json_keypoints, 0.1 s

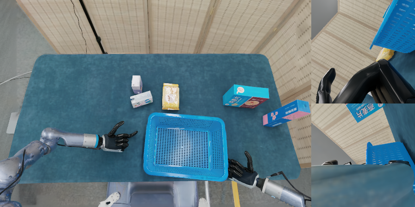R 297 -354 90, 93 26 27, 10 52 -85, 99, tips -12 72 137, -19 157 139, -24 80 87, -36 83 68, -53 81 63. L 399 103 93, 69 -69 22, -17 -45 -88, 99, tips 5 66 138, 17 156 141, 23 76 89, 35 81 71, 51 82 61. Camera 220 -12 840, 38 0 -93, 2 -100 1
{"right": {"points": [185.8, -385.3, 58.4, 291.2, -384.5, 141.0, 302.7, -322.7, 39.8], "thumb": [-12.0, 71.8, 136.6], "index": [-18.8, 157.4, 138.7], "middle": [-23.8, 79.9, 86.6], "ring": [-35.5, 82.6, 68.0], "little": [-52.9, 81.3, 63.2]}, "left": {"points": [316.2, 185.9, 66.9, 389.0, 76.5, 40.7, 409.7, 130.4, 145.2], "thumb": [5.4, 66.1, 138.4], "index": [16.9, 155.5, 140.7], "middle": [23.0, 75.5, 88.7], "ring": [34.8, 81.3, 71.1], "little": [50.7, 81.7, 61.0]}}

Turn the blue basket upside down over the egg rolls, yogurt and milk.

{"right": {"points": [185.6, -385.2, 58.4, 290.9, -386.1, 143.4, 302.9, -321.1, 37.3], "thumb": [-11.9, 72.6, 136.2], "index": [-18.9, 156.5, 138.9]}, "left": {"points": [306.8, 177.5, 65.7, 378.3, 66.1, 37.8, 406.9, 128.4, 142.3], "thumb": [5.4, 66.3, 138.3], "index": [17.0, 155.3, 140.8]}}
